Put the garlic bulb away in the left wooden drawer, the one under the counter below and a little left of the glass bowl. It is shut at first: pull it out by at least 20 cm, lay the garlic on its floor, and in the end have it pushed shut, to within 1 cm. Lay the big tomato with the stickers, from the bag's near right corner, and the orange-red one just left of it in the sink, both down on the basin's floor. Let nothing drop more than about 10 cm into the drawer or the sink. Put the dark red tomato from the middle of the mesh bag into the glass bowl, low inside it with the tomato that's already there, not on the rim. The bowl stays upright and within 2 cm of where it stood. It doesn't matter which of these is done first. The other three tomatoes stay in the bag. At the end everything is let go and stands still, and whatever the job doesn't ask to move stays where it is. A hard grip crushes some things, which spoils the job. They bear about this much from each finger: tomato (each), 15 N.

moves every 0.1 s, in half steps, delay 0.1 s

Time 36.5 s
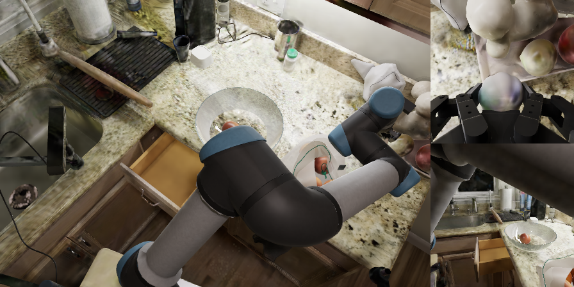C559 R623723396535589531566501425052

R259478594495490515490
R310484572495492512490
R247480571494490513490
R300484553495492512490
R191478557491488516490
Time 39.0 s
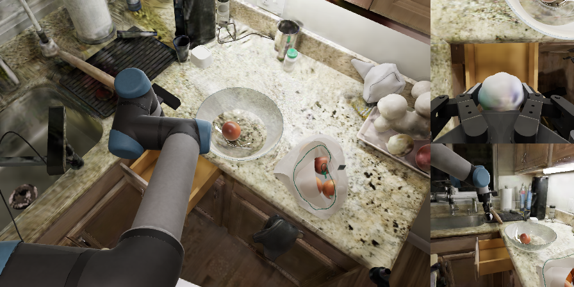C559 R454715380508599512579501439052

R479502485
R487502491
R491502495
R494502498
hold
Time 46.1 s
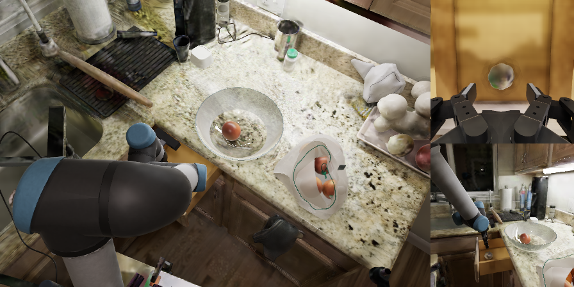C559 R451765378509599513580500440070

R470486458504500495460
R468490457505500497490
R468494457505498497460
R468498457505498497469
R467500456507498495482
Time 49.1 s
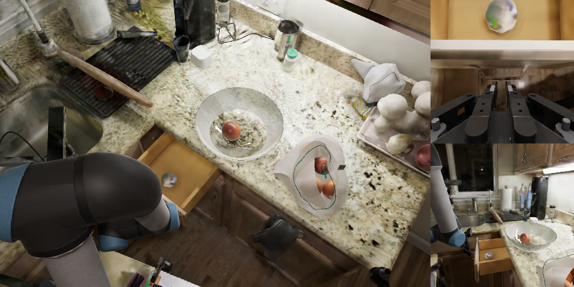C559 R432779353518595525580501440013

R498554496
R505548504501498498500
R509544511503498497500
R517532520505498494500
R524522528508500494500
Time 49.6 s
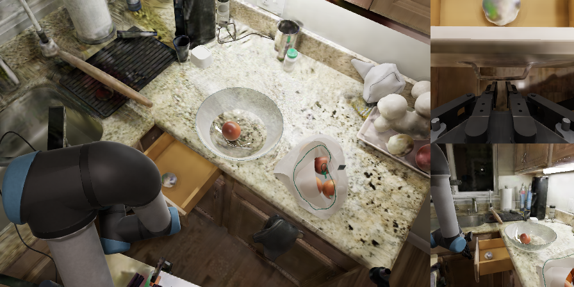C559 R432787354519595526580500440013

R528514535509500492500
R531510537509500492500
R534506540509502492500
R534506540509502492500
R536504541509502492500
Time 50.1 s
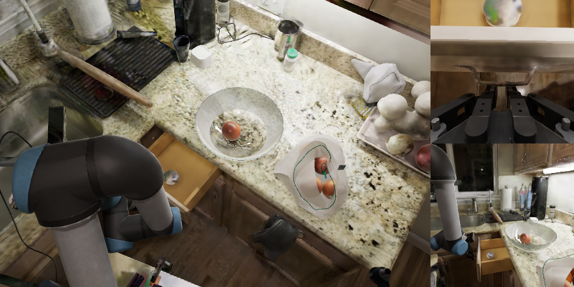C559 R436789359522593530580500441013

R536504541509500492500
R536504541509500492500
R536504541509500492500
R536504541509502492500
R536504541509502492500
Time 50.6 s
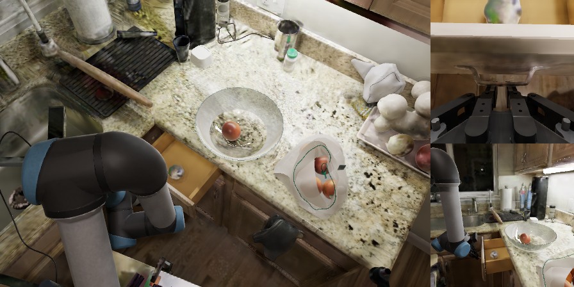C559 R441789365525590535581500441013

R536504541509502492500
R536502541509502492500
R536502541511500491500
R536502541511500491500
R536502541509500492500
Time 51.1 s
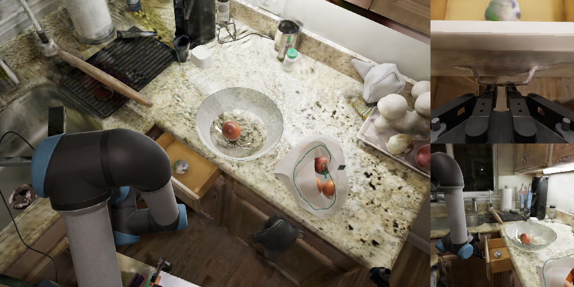C559 R445789371529587539580500441013

R537504542509500492500
R537504542509502492500
R537504542509502492500
R536502541509502492500
R537502540509502492500
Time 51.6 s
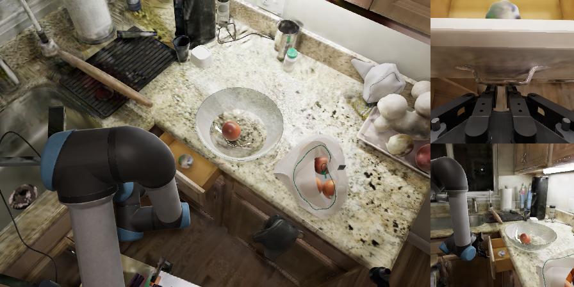C559 R450789377532584544580500441013

R537502540509500492500
R537502540511500493500
R537502540508500494500
R537504540508502494500
R537504540507502495500
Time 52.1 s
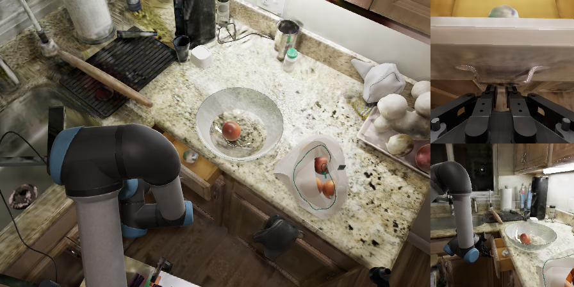C559 R454789383535581547581500441013

R537504540507502495500
R537504540505502497500
R537502540504502495500
R537502540504500495500
R537502540504500495500
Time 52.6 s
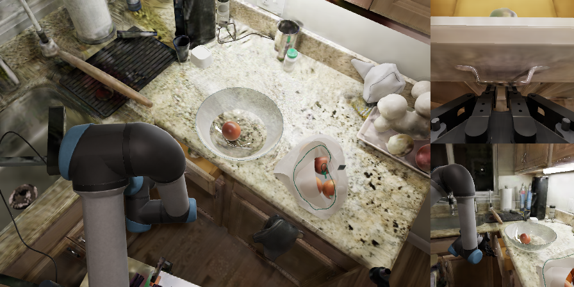C559 R459789389537579550580500440013

R537502540
R537502540
R537502540
R537502540503502497500
R534504537
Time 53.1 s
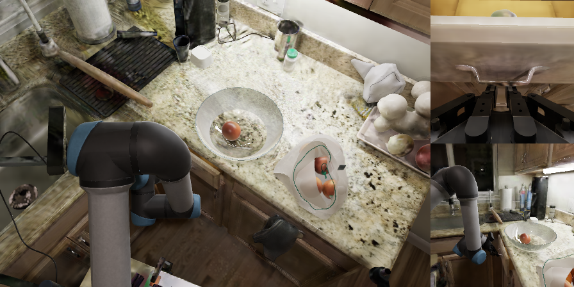C559 R463789395537577551581500441013

R531504532
R528504526
R523504519
R517504514
R513504509
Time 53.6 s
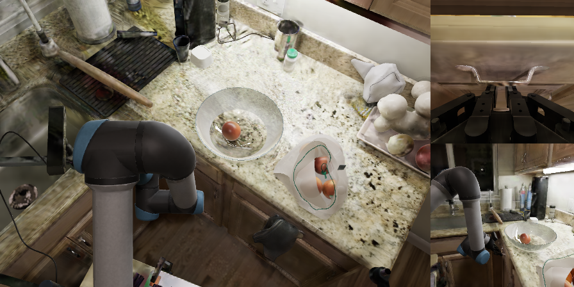C559 R466789400538576552580500440013

R512504505
R509504502
R507504501
R499502489
R491500479
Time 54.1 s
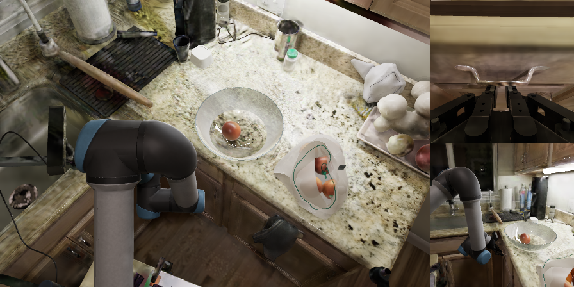C559 R467789401539576552580500440013

R488500480
R482496474500500500540
R476490472500500500540
R473486469500498500540
R477486475500498500540
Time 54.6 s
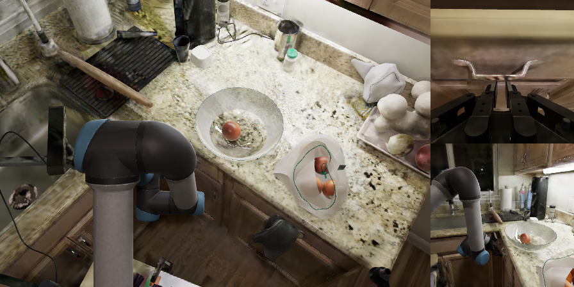C559 R467789398539577551580499440019

R472482474502498501540
R471478473502498501536
R472478474502498501523
R471474473500498500523
R471470473500498500514
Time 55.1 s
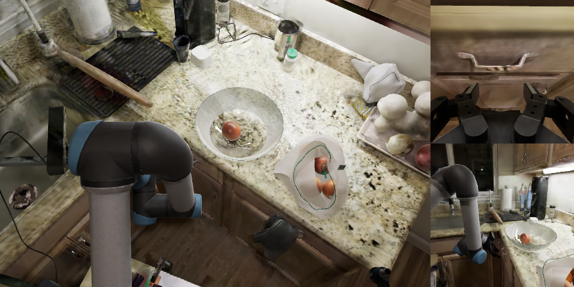C559 R464787394539577551580500440068

R474474475
R475470476
R477466478
R480472483
R485478487
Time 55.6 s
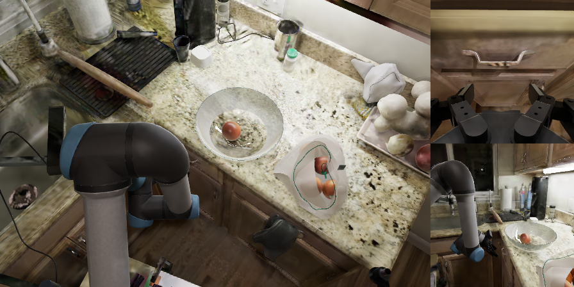C559 R462783391539577551580500440076

R487486491
R488492492
R488494495
R488496495
R491498495
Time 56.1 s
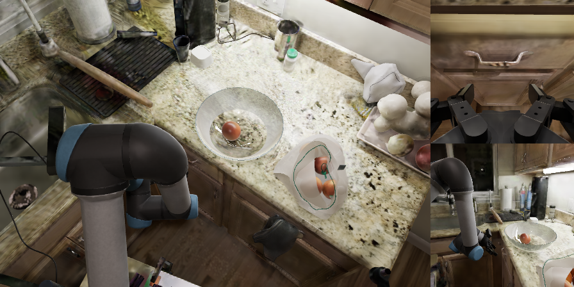C559 R461781390539577551580500440076

R493498496
R495500496
hold
hold
hold
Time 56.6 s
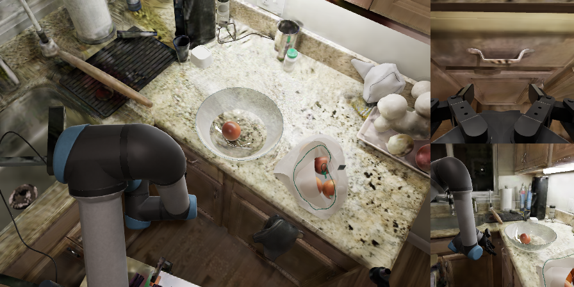C559 R460781390538577551580500440076

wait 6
R503498503
R507486504497496497500
R513470503492492494500
R521446503488484490500
R530424499482478484500
R539402494476470482500
R546384486471464478500
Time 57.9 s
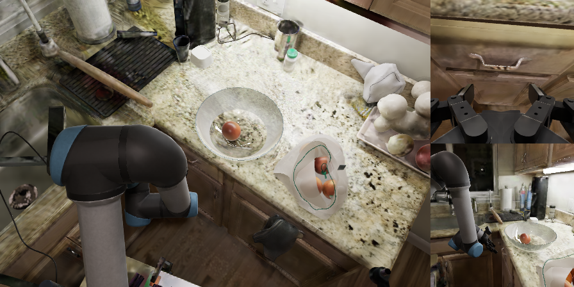C559 R461776390538577550584494445076

R552368476465458476500
R557356461462452473500
R558350447461448472500
R560346430458444472500
R558348413457440471500
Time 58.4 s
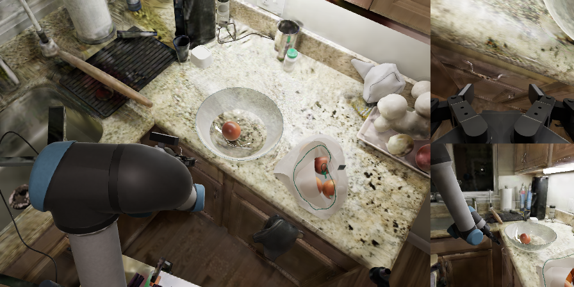C559 R469756387538581545591475468076

R554352396455438472500
R550360383455436472500
R545372370455434475500
R537384361457434476500
R530400357457436479500
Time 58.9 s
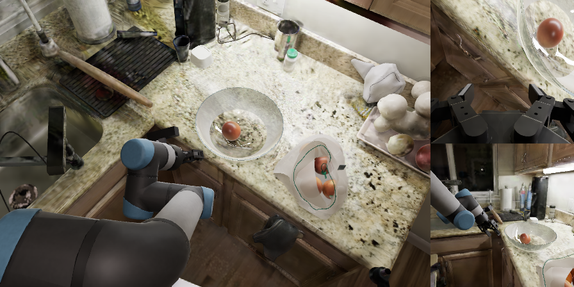C559 R476734372536585539591458506076

R521416355459438481500
R514432357462440483500
R508446365466444484500
R503460374469448487500
R499470387472454489500
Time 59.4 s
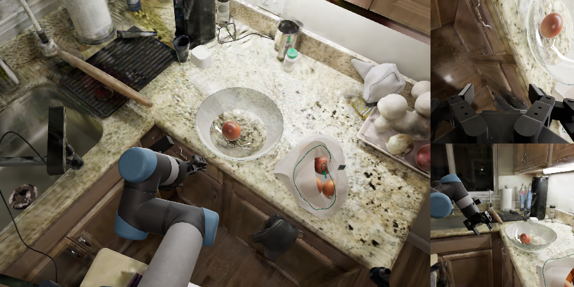C559 R480721351534588532578455543076

R498480404478460492500
R497488421482468493500
R497494442487478497500
R498498462491486498500
R498500477494492498500
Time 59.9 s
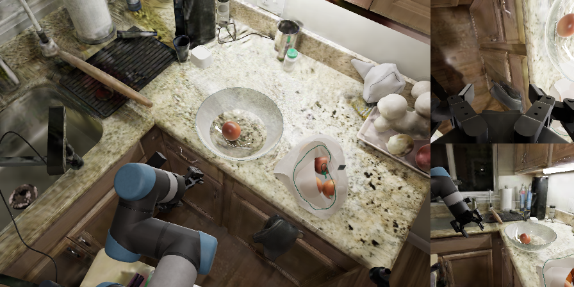C559 R479717338532590529566457562076

R500502487
R501502493
R500502494
R500502497
hold
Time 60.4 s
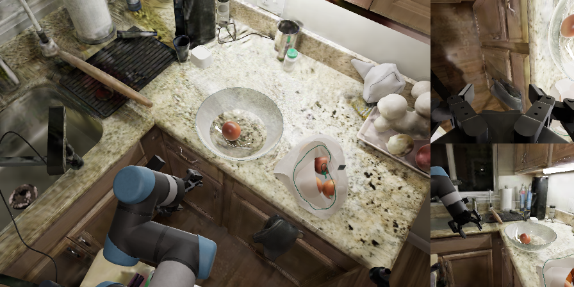C559 R479717336532590528564457564076

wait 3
R505500504
R518496516496498502500
R538490532490494502500
R568482553483490501500
R602476574477486502500
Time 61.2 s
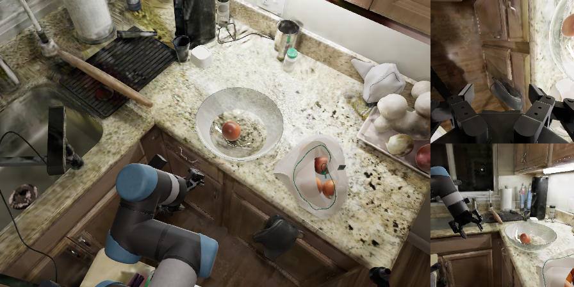C559 R481717337531591527563459566076

R638474591473482504500
R674476601468478507500
R708484604465474510500
R742494601466470513500
R696498575474476512500
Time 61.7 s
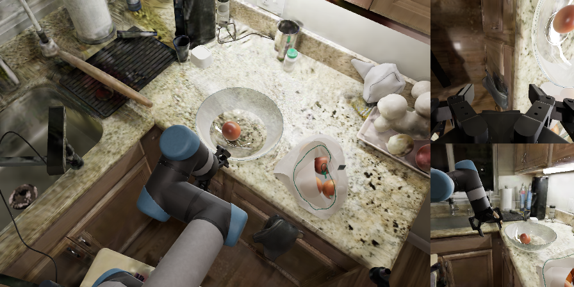C559 R501714350527595515557471577076

R718508565477476515500
R738520551477474517500
R768534537479472522500
R719530524484478518500
R732540508486478520500
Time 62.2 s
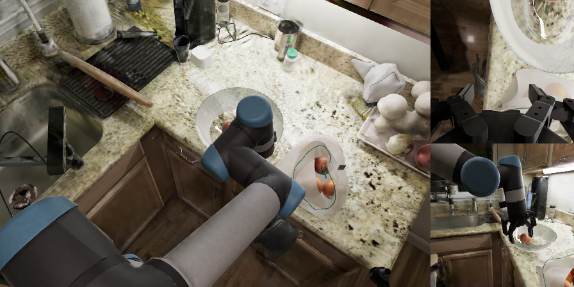C559 R535716360518598505547487587076

R736550491489478519500
R746558476490476521500
R695548477494482516500
R686550467496482517500
R667550461497484516500
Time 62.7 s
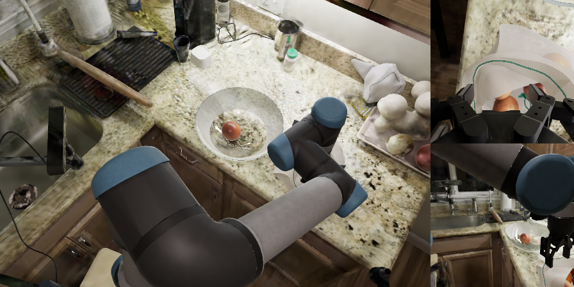C559 R568724359507600500537497593076

R650546460498486514500
R619538465501488511500
R583526474502492507500
R551516483502496504500
R529508491
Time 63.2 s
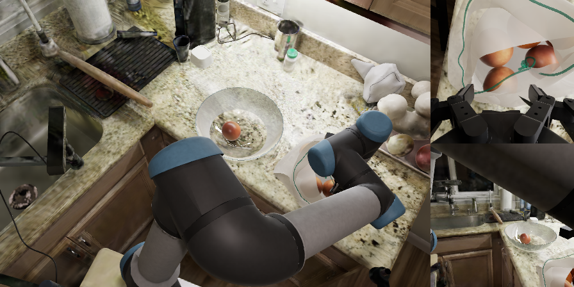C559 R589730354500600500530500595076

R517502496
R511500499
R508498499
R506498500
R504498501
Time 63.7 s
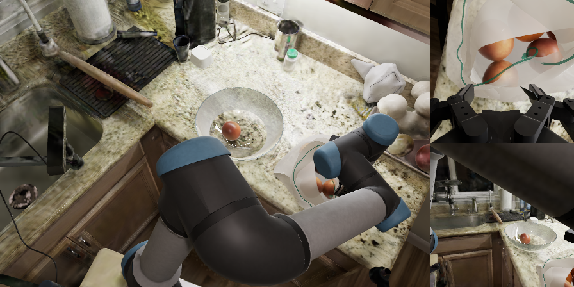C559 R590731353500600500530500595076

hold
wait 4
R497512497
R497524497
R495536496
R495546496500502500500
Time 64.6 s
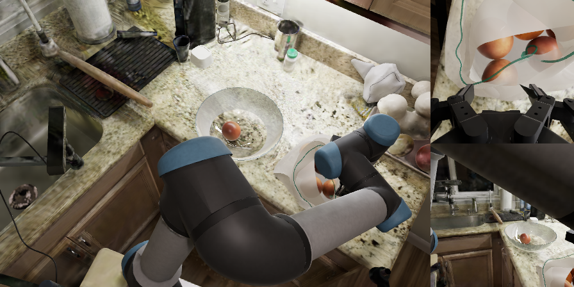C559 R591731353500600500530500595076

R495550496
R497552495
R497552495
R498552496
R497554497
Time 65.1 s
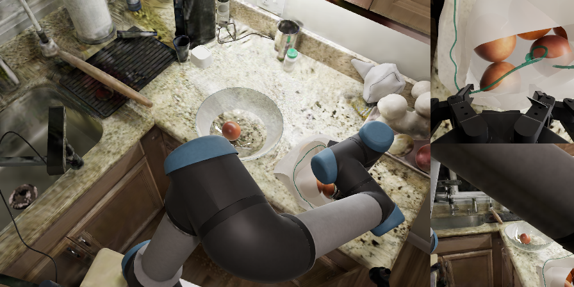C559 R590738353500600500531500595076

R497546497
R497540497
R497534497
R498526499
R498522499
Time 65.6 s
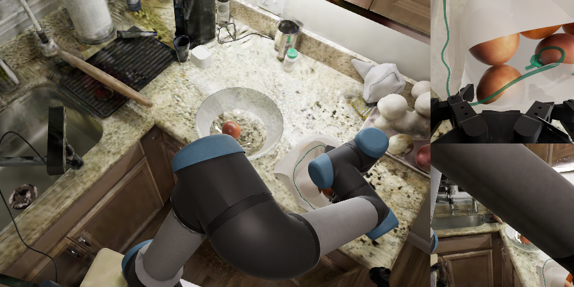C559 R590745353500600500531500595076

R498516499
R498510499
R497508497
R497506497
R497504497500502500486
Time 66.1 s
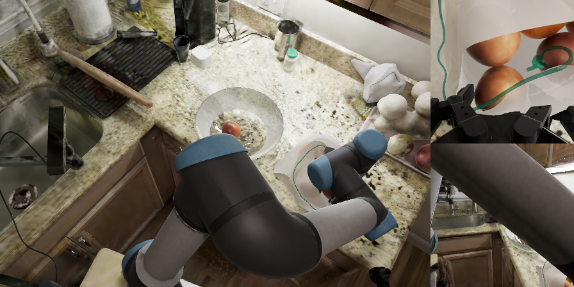C559 R590746353500600500531500595076

R498502499500502500486
R498500499500502500486
hold
hold
hold
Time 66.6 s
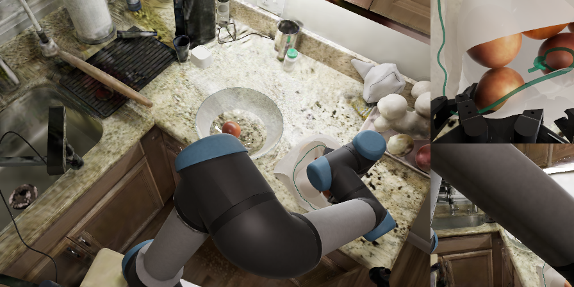C559 R590747352500600500532500595062

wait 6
R502488501
R502476501
R502464501
R502456501
R504450501
R504448501
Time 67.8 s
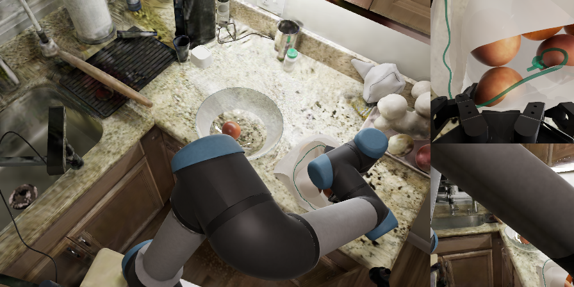C559 R590743352500600500532500595062

R504446501
R503446503
R503446503
R503446503
R503446503
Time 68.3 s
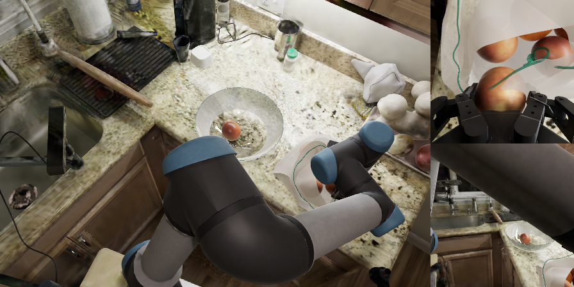C559 R590735352500600500532500595062

R503446503
R503446503
R503446503
R503446503
R503446503
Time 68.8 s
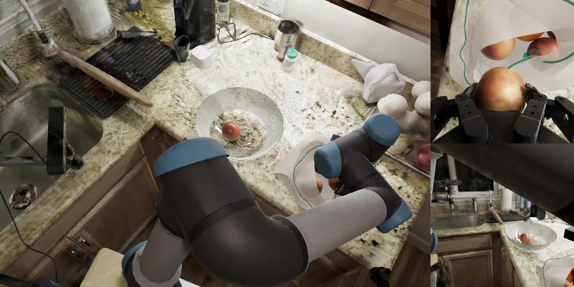C559 R590728352500600500532500595062

R503446503
R503446503
R503446503
R503456503
R503468503
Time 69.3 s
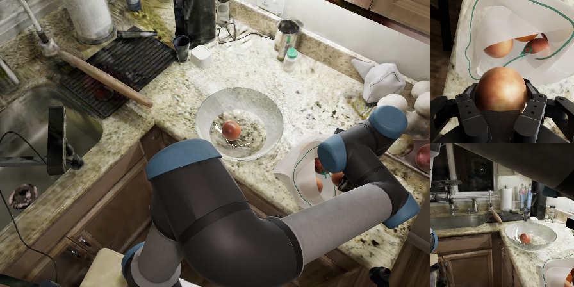C559 R590721352500600500532500595062

R502480501
R502488501
R502492501
R503494503
R503496503
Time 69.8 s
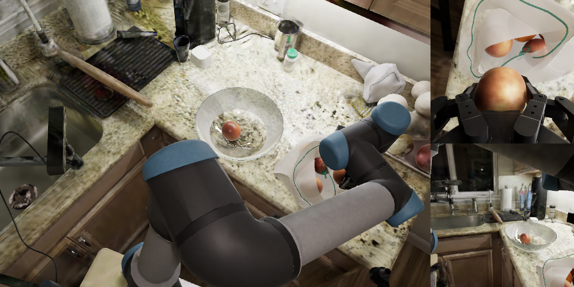C559 R590718352500600500532500595062

hold
hold
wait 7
R494502508499498502500
R478502532499494502500
R454500566499488502500
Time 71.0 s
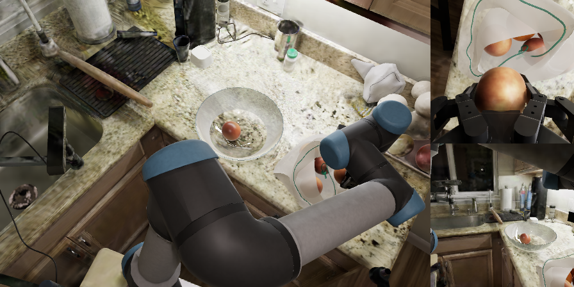C559 R590718353500600500532500595062

R420496613497480503500
R381492658497472503500
R336490699496464505500
R358492663497470503500
R319490685497464503500
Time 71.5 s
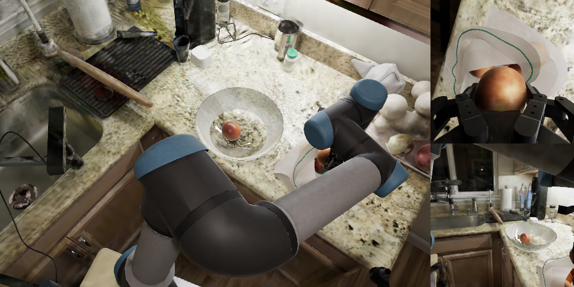C559 R578717370499600499522501598062

R273490701496458505500
R309490663497466503500
R253490681495458503500
R308492633496468502500
R244492650495460503500
